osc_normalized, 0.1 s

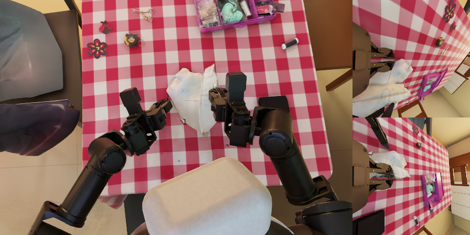R 427 -150 100, 65 1 -76, -6 -100 -7, 11. L 438 18 21, 58 -42 -70, -7 -88 47, 6. Camera 143 28 1093, 21 -3 -98, -15 -99 0

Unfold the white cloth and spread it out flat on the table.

[-0.003, -0.031, -0.011, 0.022, -0.001, -0.004, 1.00, 0.000, 0.000, 0.000, 0.000, 0.000, 0.000, 0.88]
